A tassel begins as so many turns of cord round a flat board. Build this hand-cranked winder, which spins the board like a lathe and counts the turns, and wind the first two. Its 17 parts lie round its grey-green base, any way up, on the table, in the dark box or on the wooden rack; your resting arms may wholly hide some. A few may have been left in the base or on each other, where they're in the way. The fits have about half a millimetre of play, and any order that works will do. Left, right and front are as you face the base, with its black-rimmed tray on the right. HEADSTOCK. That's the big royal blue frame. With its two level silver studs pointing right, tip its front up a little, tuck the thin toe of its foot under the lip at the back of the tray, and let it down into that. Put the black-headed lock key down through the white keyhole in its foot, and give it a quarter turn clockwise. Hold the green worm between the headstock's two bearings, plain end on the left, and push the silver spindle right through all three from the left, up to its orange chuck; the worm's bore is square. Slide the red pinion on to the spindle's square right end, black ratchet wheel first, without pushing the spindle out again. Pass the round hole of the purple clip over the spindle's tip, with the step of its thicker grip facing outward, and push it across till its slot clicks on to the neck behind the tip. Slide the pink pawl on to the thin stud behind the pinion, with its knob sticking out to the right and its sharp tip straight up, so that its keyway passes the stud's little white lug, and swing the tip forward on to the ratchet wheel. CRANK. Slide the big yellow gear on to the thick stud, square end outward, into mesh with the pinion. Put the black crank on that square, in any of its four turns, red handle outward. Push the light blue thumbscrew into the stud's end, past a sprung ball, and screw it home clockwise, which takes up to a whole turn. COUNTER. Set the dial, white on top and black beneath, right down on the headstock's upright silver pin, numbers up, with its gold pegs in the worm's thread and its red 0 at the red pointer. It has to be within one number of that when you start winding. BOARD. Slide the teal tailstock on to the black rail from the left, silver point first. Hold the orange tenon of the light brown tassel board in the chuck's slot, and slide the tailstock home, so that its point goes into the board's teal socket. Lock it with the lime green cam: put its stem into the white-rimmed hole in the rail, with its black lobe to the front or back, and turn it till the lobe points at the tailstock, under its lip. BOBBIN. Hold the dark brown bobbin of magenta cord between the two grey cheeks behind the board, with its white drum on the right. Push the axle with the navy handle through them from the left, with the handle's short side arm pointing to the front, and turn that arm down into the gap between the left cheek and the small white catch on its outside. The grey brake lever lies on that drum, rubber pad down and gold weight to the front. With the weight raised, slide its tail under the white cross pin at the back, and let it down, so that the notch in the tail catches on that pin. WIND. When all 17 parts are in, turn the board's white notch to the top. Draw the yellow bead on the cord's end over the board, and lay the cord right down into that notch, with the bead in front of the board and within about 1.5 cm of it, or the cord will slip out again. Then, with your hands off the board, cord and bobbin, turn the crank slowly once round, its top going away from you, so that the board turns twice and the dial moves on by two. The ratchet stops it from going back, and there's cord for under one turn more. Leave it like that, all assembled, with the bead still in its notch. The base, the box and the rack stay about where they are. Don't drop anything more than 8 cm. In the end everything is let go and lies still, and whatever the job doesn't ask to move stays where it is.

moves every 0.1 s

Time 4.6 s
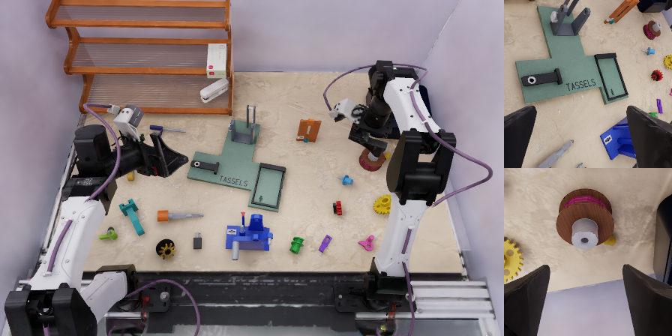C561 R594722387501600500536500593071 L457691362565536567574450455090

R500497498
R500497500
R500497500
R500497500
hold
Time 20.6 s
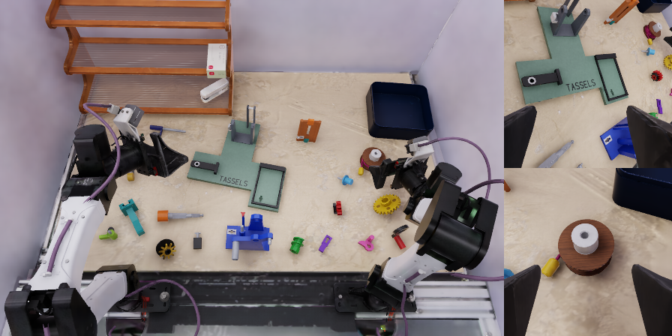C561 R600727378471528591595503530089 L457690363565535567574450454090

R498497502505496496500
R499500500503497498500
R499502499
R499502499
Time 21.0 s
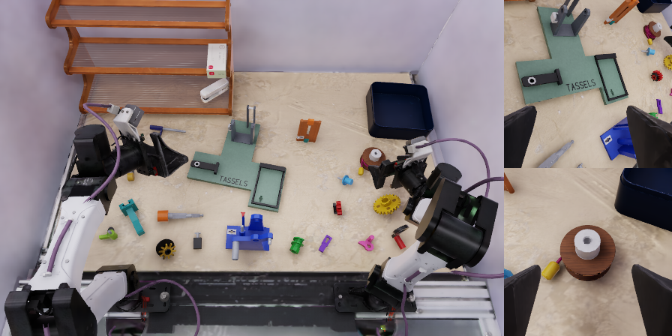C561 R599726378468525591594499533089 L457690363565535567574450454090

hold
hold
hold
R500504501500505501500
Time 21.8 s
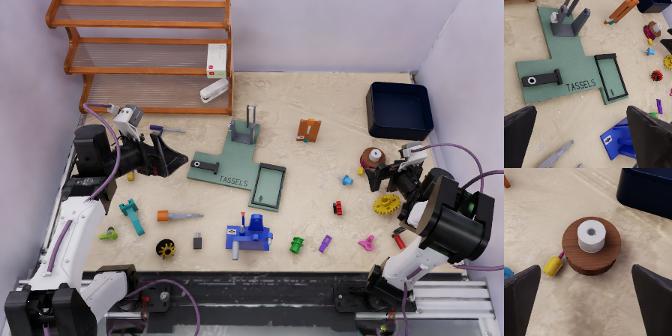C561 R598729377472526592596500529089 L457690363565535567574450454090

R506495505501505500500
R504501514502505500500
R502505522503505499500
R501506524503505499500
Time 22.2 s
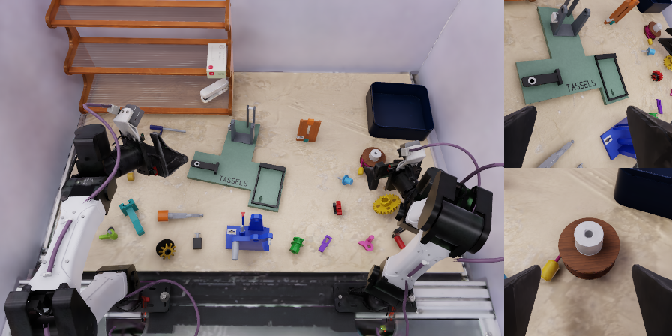C561 R597732379474527593596500527089 L457690363565535567574450454090

R502503525503504499500
R505496524505504498500
R505496523504503499500
R503499519503502499500
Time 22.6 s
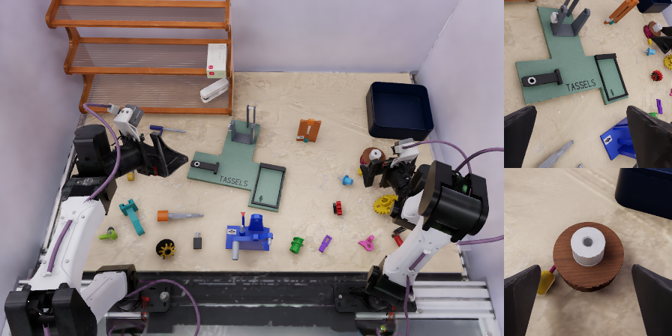C561 R597735383475527593597500526089 L457690363565535567574450454090

R503498516
R502497515503501499500
R501498515
R501499515502501500500
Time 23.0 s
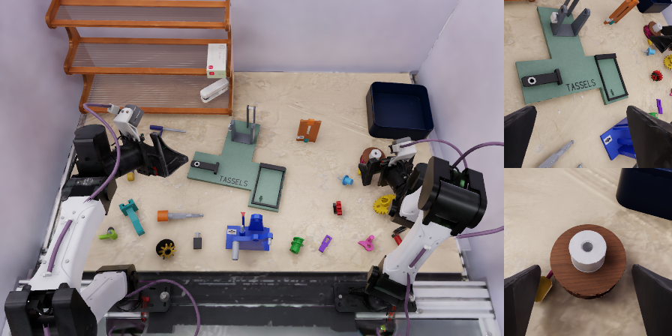C561 R596737385475526593596500526089 L457690363565535567574450454090

R501499514
R502498512
R503497510
R503497508
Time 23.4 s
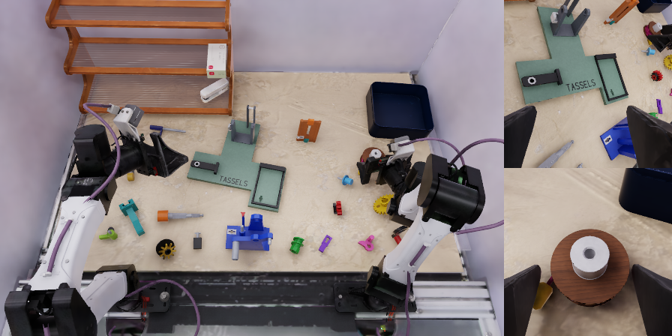C561 R595737387474526593596500527089 L457690363565535567574450454090

R504496508
R504496508
R504496508
R503497507
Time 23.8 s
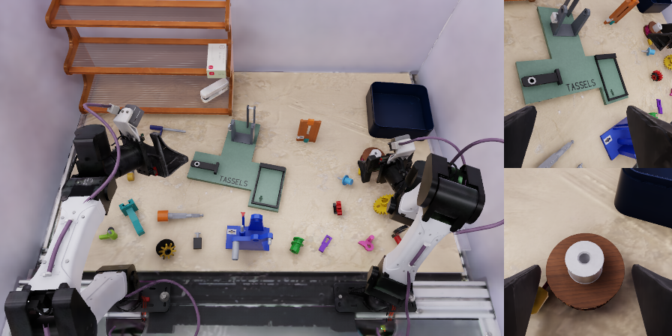C561 R596736388476525594597499526089 L457690363565535567574450454090

R501499504
hold
hold
hold
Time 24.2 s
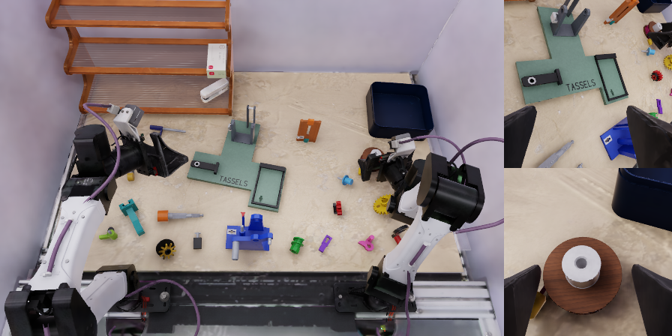C561 R597736389476525594597499525089 L457690363565535567574450454090

R500500500499500500460
R500500500499500500460
R500500500499500500460
R500500499500499500460
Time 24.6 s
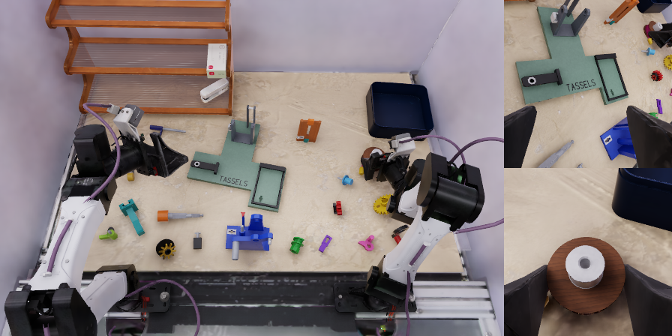C561 R597736389476525594597499525069 L457690363565535567574450454090

R500500499500500500460
R500500499500500500460
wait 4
R499494496496500501490 L486512518488483497500
R497489493493500503490 L472524535477466494500
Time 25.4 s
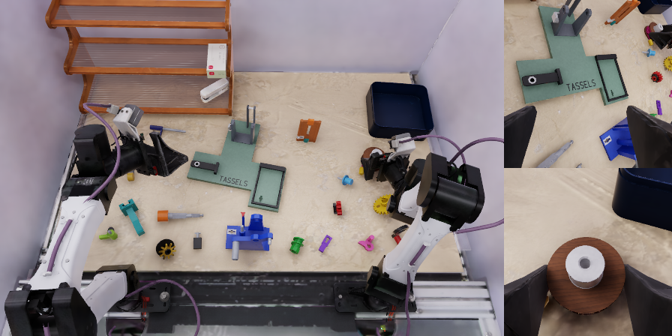C561 R596736388476526593597500525069 L456692364563538568575448460090

R491476493490505505490 L464534547468456493494
R486463496490510506490 L461537550465453493494
R469461501490520508490 L463535547465453494492
R456466504488528510490 L463536542464454494500
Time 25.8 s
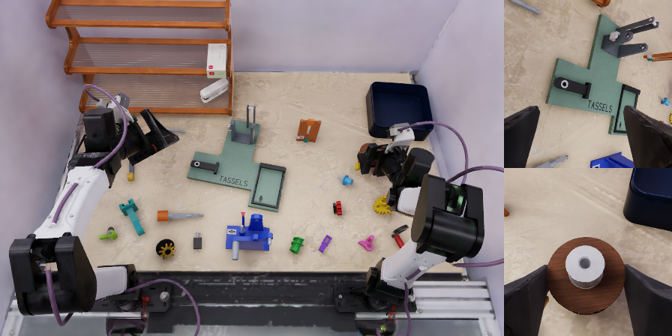C561 R588726387481534592598506518070 L446702379536558573577438511083

R442474505487529513490 L465538538463454494495
R438478504487529515490 L467540534462455494500
R438474509490529521490 L469541529461455495495
R437468513493530527490 L469541525460456495500
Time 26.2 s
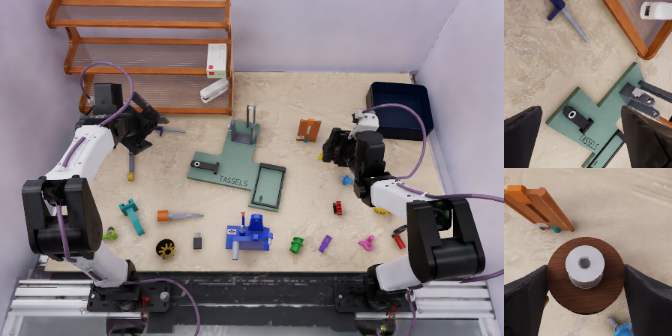C561 R562720388489545589598521502070 L437712394514579560559445559078

R434463520496531537490 L470540521458456495494
R431463525498532545490 L470540517456455496500
R434472527498532550490 L470537527462460497494
R438479526498531553490 L466535537468464498500
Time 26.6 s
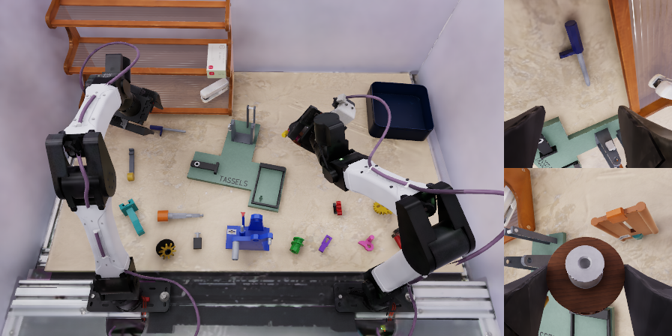C561 R537710395492545589581555480070 L431721411503593536528465589072

R444481526500531554490 L473526519476474500500
R448477528503531556490 L483518496482484501500
R450476530505530556490 L493511472484491501500
R451474530505530557490 L497501475489495502500
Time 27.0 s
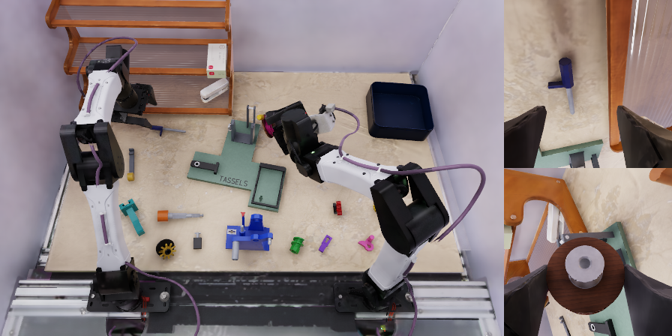C561 R519709400493546589542582461070 L426727417500597523513477596071

R448475529506525551490 L497499483492497503500
R444473528507521546490 L497499486494498503500
R461475521508515533490 L497498489495499503500
R480477516508512522490 L498498494498499502500
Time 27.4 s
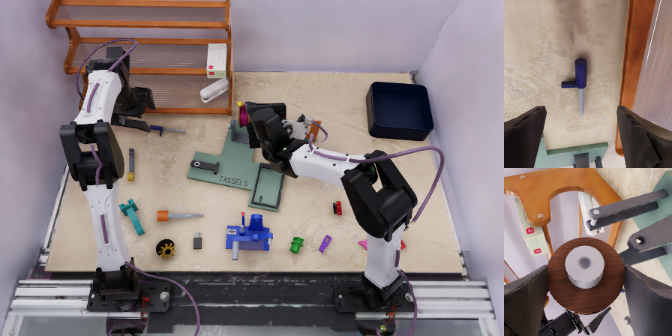C561 R503708405491543590505590457070 L425728414498598518511483598071

R499479512507509513490 L499497497
R505478512507508509490 L500496500
R504479512507506507490 L501496501
R503480511507505506490 L501496501
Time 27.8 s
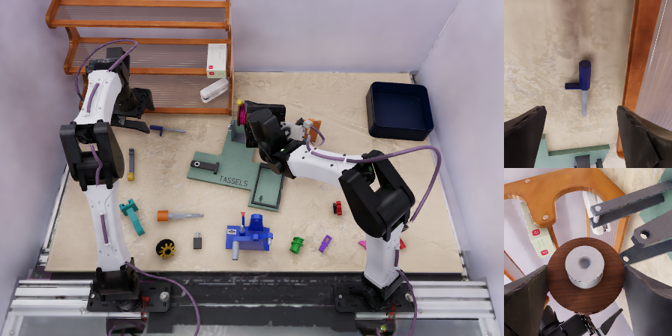C561 R503707406492542590497591458070 L424728413497599517510484598071

R502481510507504505490 L501496501
R501486507505503503490 L500496501
R500493504503502502490 L500497500
R500498502 L500497500
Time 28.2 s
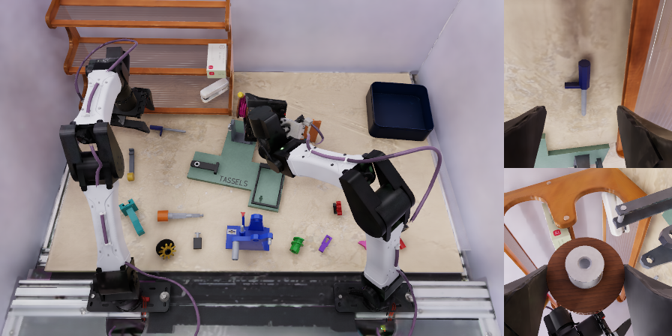C561 R503701408494536593492593464070 L424727413497598517510483598071

R500502500 L501498500
R500505499
R499505499 L501504500
R500504499 L500505500
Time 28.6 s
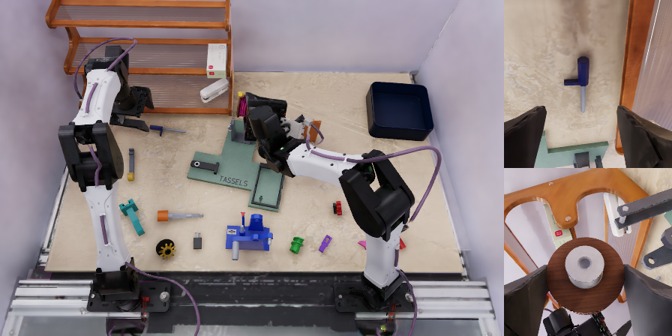C561 R503702408494536593492593464070 L424726413497598518510482598071

R500504499 L500504501
R500503499 L501504501
R500502499 L501503501
R500502499 L501503500
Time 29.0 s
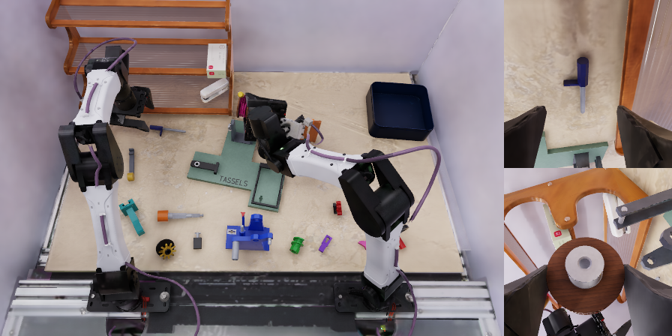C561 R503702408494536593492593464070 L424726413497598519510482598071

R500502499 L500503500
R500502499 L500503500
R500502499 L499506502497502497460
R500502499 L498509504494503494460
R500502499 L499509504494502495465
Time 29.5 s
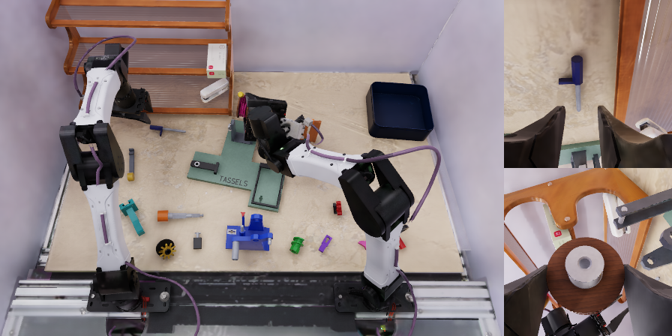C561 R503702408494536593492593464070 L424725416498598520511480597032

R500502499 L498513499494502496492
R500502499 L499514489492502497495
R500502499 L499509490494502498500
R500502499 L499519498497501498500
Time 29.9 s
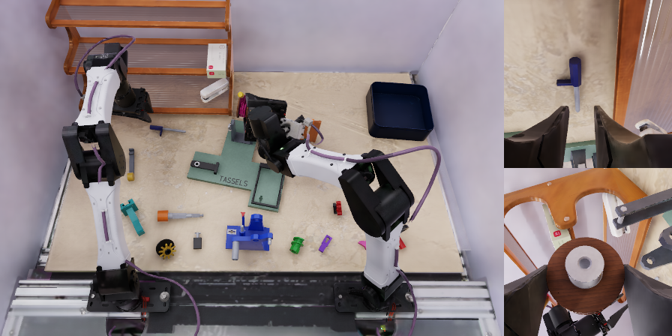C561 R503702408494536593492593463070 L425726416500599517511483598026

L498527503499501499500
L497531506
L498533505
L498529506
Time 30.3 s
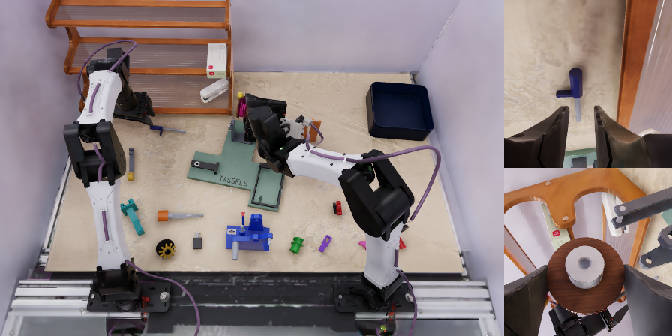C561 R503702408494537593492593463070 L424732416501599516511484598026

L498527503
L498523502499501500500
L498521502
L498520501
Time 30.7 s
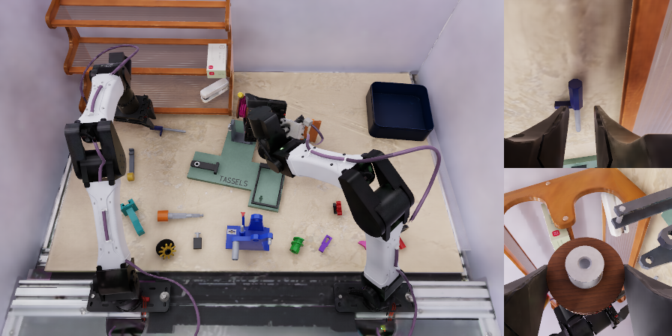C561 R503702408494537593492593463070 L424735417501599517511483598026

L499521499497501499500
L499523498496501499500
L499521498497501499500
L499516499
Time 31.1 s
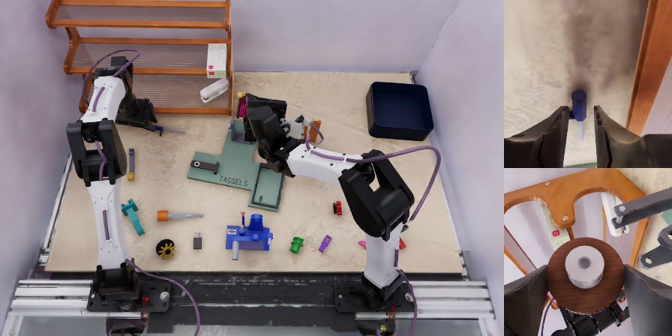C561 R503702408494537593492593463070 L425739416501599515511485598026

L499510500
L498509500
L499509499
L498509498
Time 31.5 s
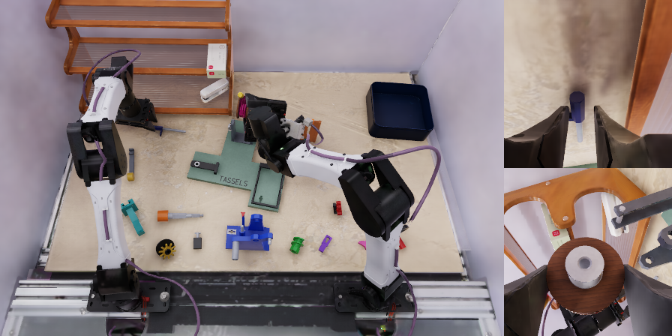C561 R503702408494537593492593463070 L425740417501599515512485598026

L499508498
L499507498
L499505499
L500504499
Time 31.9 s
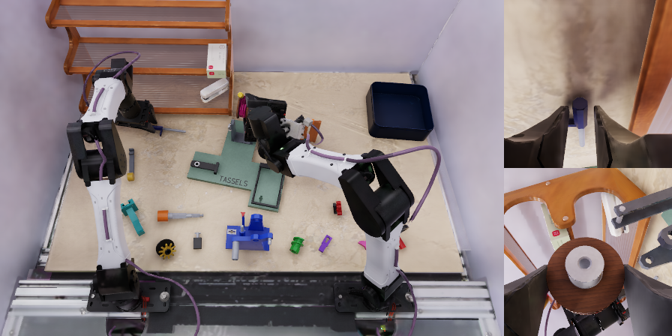C561 R503702408494537593492593463070 L424741416502599514512486598026

hold
hold
hold
hold
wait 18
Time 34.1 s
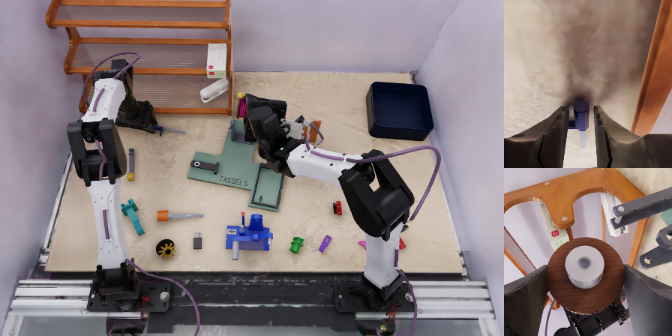C561 R503702408494537593492593463070 L424742416502599514512486598026

L500499501500500500474
L500499500500500500474
L500499501500500500484
L500499501500500500487
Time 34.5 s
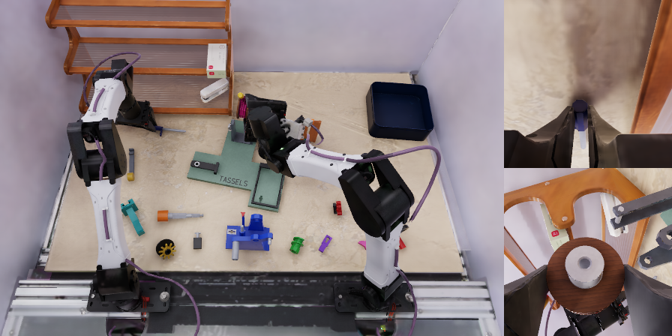C561 R503702408494537593492593463070 L424742416502599514512486598013

L500499501500500500487
L500499501500500500487
hold
hold
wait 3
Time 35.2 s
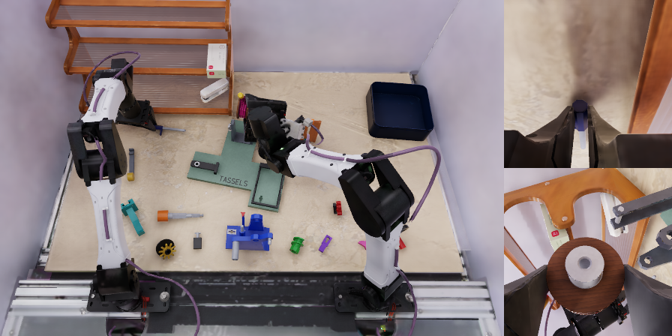C561 R503702408494537593492593463070 L424742417502599515512485598013

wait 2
R493502500 L500490496
R486505500 L500479493499500500490
R487512500 L508463494502500499490
R490518502 L516447497506500499490
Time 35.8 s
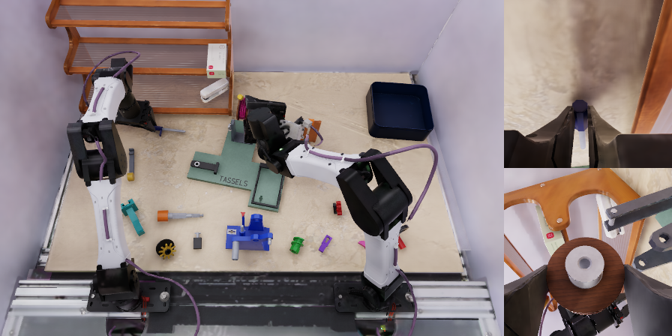C561 R502706408495538592493592461070 L424740415502599512512488599013

R490512501 L539442513521502498490
R491503501 L559435527535503496490
R492497500 L580444518536505495490
R493496500 L590453512533507493490
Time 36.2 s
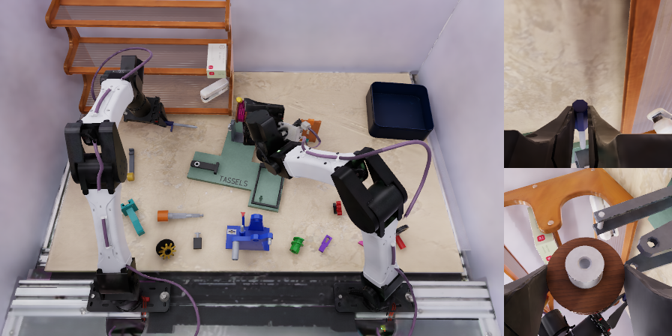C561 R502708408494538592493592461070 L439730414505596528516472595013

R493498499 L577467507524505494490
R493498499 L560477504517503496490
R494499499 L533481507512500497490
R496500500 L516481507510499498490
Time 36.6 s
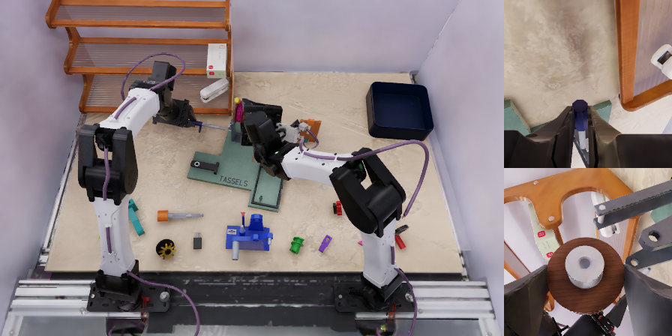C561 R500708408494537593493592462070 L458728412511592537521461590013

R499499502 L503479508509497499490
R500498502 L500479507508497499490
R500496502 L500480505507498499490
R500496502 L500480505507498499490
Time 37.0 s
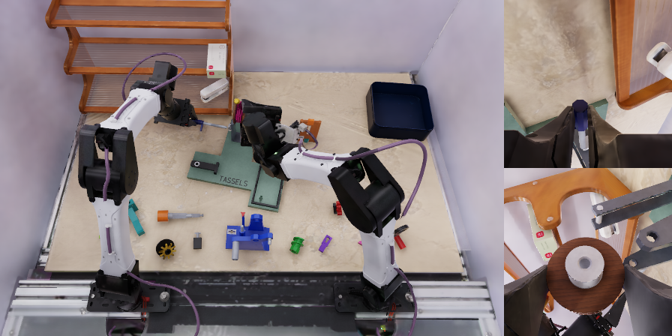C561 R500708408495537593493592463070 L459727413511591539520460589013

R500497502 L500481504507499500490
R500497502 L500485504506499500490
R500497502 L500494503503499500490
R499497501 L500502501
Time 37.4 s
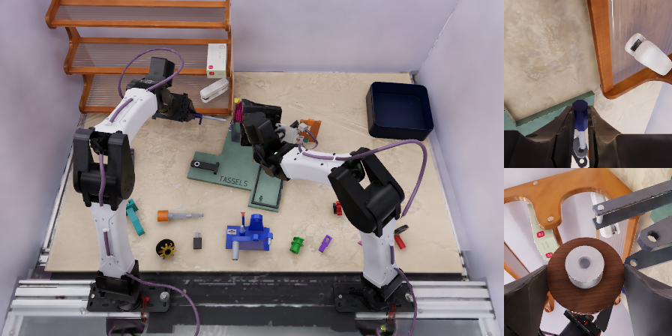C561 R500708408495537593493593463070 L458721415511588546518453586013

R500498501 L500507499
L500508498
L500507498
L500507499
L500507499
L500506499
L500506499
L501506499
R499503499499500499490 L500506499
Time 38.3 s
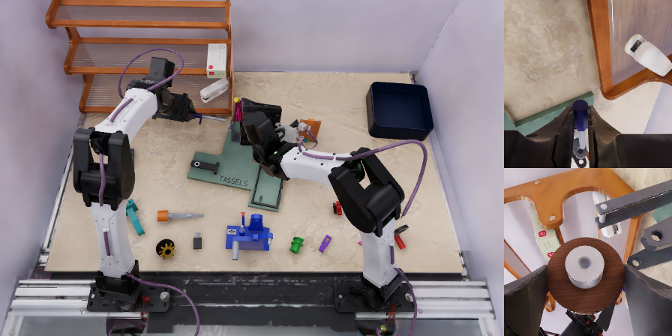C561 R500707408495537593492593463070 L458722415511588545518453587013

R499505499499500497490 L500505499
R498509498499500497490 L500503499
R498512497499500496490
R499512497499500496490
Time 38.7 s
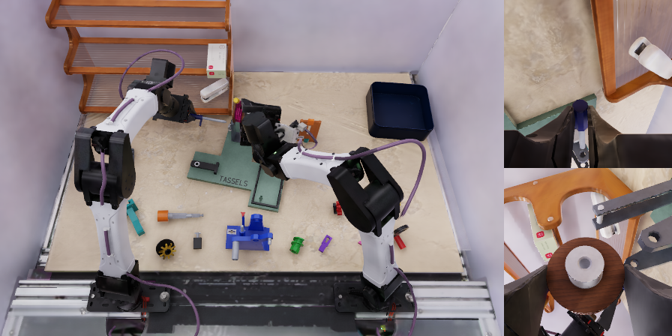C561 R500709408495537593493592463070 L458723414511589544518454587013

R499509497499500497490
R498507497
R498508497501500498490
R498511497
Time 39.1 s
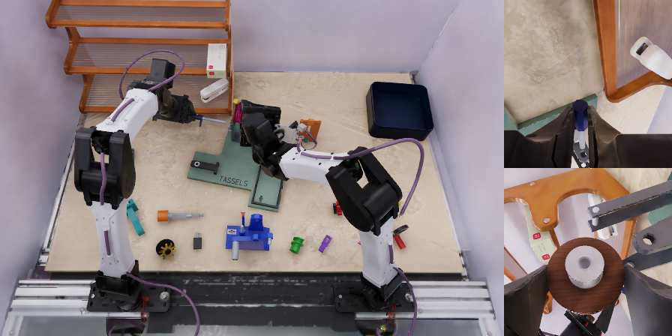C561 R500709408495537593493593463070 L458723414511589544518455587013

R499515497
R498516496499500497490
R498517495499500497490 L500498501
R497518495498499496490
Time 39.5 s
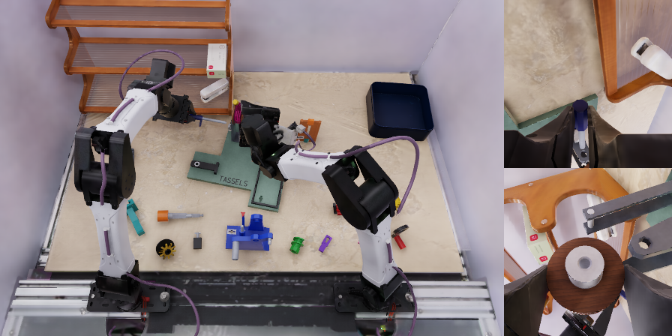C561 R499711409495536593492593463070 L458723414511589544518455587013

R496517495499499496490 L500498501
R497514495499499497490
R497511495499499497490
R498507495
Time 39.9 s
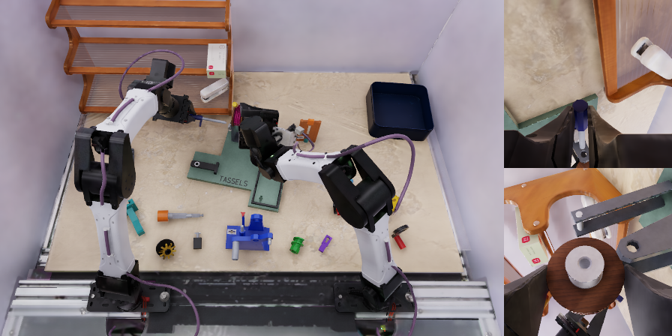C561 R499714409495537593493592463070 L458723414511589544518455587013

R498506494
R498508495 L501498501
R497509495500499498490
R497510495
R498512495
R498514494
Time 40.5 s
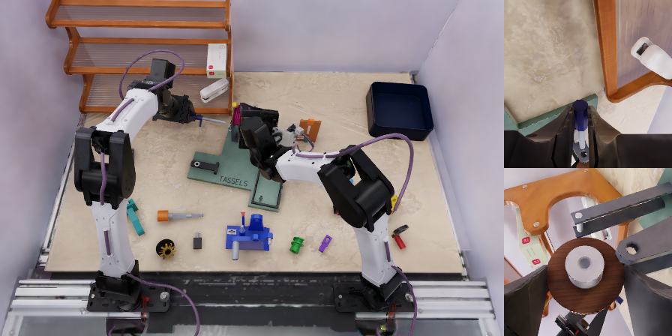C561 R499714409496536593493593463070 L458723414511589544518455587013

R498516494
R498516493
R498516493
R498515493498498498490
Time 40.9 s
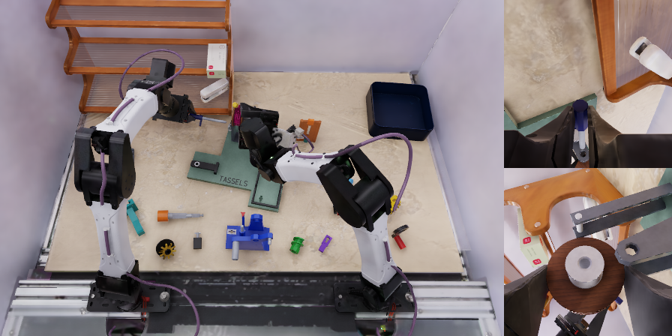C561 R499714409496535594493593465070 L458723414511589544518455587013

R497515494498498498490
R497515493497498498490
R497515493497498498490
R497515493497498498490
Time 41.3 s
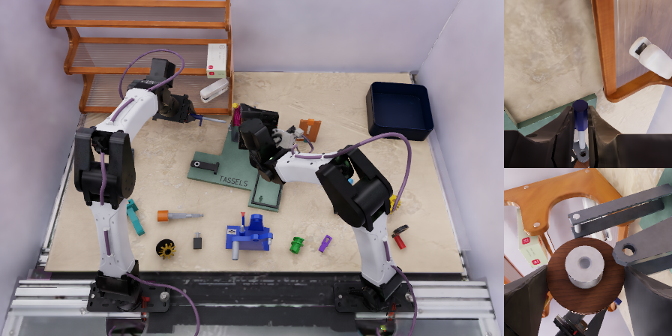C561 R499715409497536593493593464070 L458723414511589544518455587013

R498513494497498498490
R498506496
R499498499
R499496500
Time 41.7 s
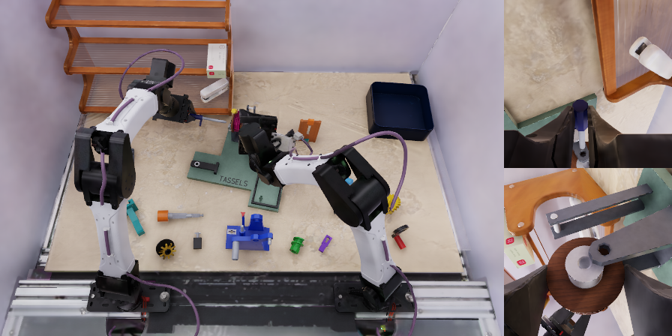C561 R499719408496538593495592462070 L458723414511589544518455587013

R500496500
R500496500
R500496500
R500496500
R500496500
R500496500
R500496501
R500496501
R500497501501500502490
R500498501502500503490
R501501501
R502504500501500502490
R502504500
R502503501
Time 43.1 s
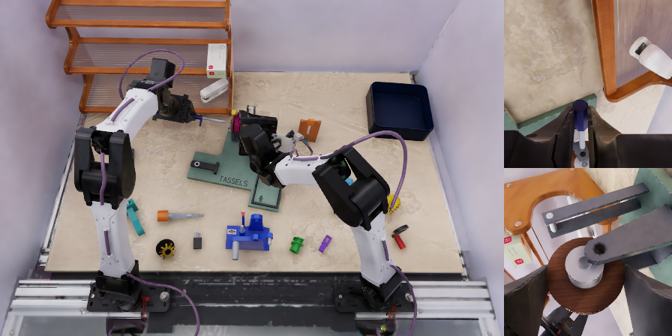C561 R498720407495538592495592462070 L458723414511589544518455587013

R502502502
R502501502
R502502502
R502501502
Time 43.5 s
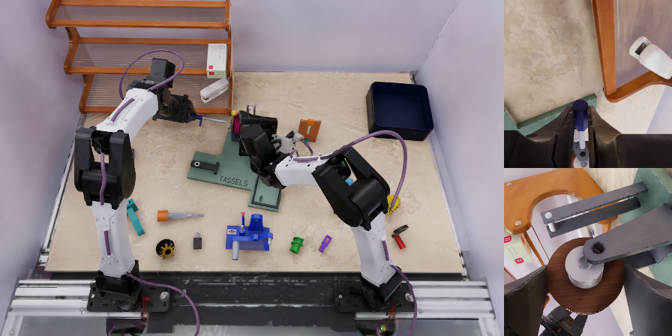C561 R498720407495538593495592462070 L458723414511589544518455587013

R502501502
R501501502
R501502502
R500502501
R500501501
hold
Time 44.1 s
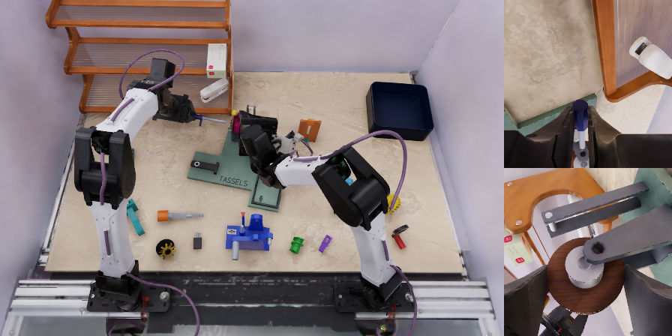C561 R498720407494537593494593463070 L458723414511589544518455587013

hold
hold
hold
hold
